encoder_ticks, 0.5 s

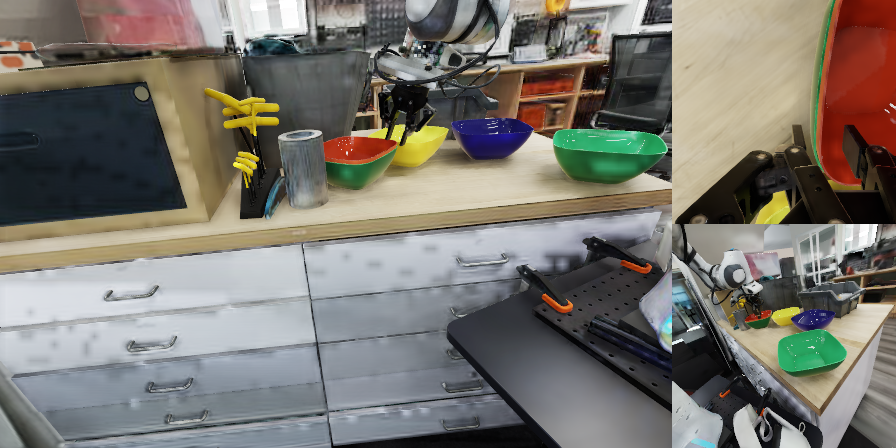R joints 0 2 14 -136 12 155 60, 553 147 115, 25 18 -95, 80 51 30, 34. Camera -102 584 311, 82 -33 -47, -41 -91 -8
2044,2071,2207,500,2180,3807,2726,34

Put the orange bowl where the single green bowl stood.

2047,2089,2208,489,2181,3854,2727,34
